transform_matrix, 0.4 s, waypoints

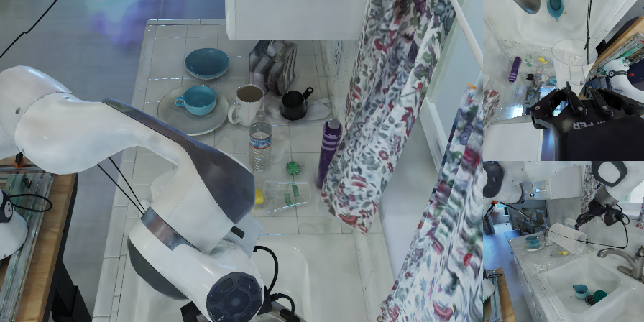R 529 -236 358, -18 71 -68, -97 -25 -1, 30. Camera 601 -781 1174, 1 66 -75, 100 -2 -1
matrix: 0.176 -0.968 -0.177 0.529 -0.660 -0.250 0.709 -0.236 -0.731 -0.008 -0.683 0.358; gripper: 0.030

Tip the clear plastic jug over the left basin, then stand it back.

matrix: 0.158 -0.973 -0.167 0.529 -0.660 -0.230 0.715 -0.240 -0.734 -0.003 -0.679 0.360; gripper: 0.000
